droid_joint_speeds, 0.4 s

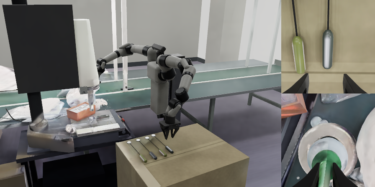R joints -81 65 -80 -90 87 45 -5, 513 -309 179, 40 15 -90, 32 -95 -2, 13. L joints -67 95 -78 -61 2 -41 -62, 261 627 174, 0 0 -100, -100 -8 0, 37. Torso joints 547. Base. Camera 840 1690 867, -34 -88 -34, -93 36 0

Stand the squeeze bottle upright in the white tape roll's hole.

[0.14, -0.02, -0.04, 0.00, -0.02, -0.15, 0.04, 1.00, 0.00, 0.00, 0.00, 0.00, 0.00, 0.00, 0.00, 0.57, 0.000, 0.000, 0.000, 0.000]
